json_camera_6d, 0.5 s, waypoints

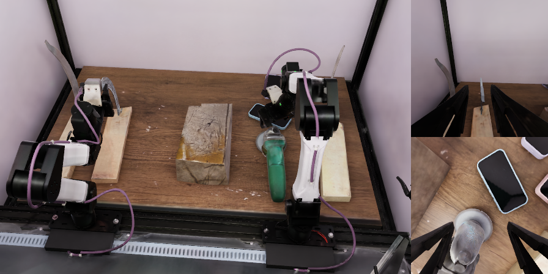R 233 -55 1429, -20 44 88, 88 -31 35, 87. L -324 -151 1283, 1 -80 60, 100 0 -1, 35. Camera 1045, 0 -71 -70
{"right": {"position": [0.233, -0.055, 1.429], "rotation": [-0.426, -0.844, 0.326, 0.883, -0.310, 0.351], "gripper": 0.087}, "left": {"position": [-0.324, -0.151, 1.283], "rotation": [-0.006, -0.599, -0.801, 1.000, 0.004, -0.011], "gripper": 0.035}}

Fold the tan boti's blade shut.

{"right": {"position": [0.233, -0.013, 1.358], "rotation": [-0.158, -0.938, 0.309, 0.984, -0.124, 0.126], "gripper": 0.088}, "left": {"position": [-0.324, -0.148, 1.286], "rotation": [-0.008, -0.601, -0.799, 1.000, 0.003, -0.012], "gripper": 0.036}}
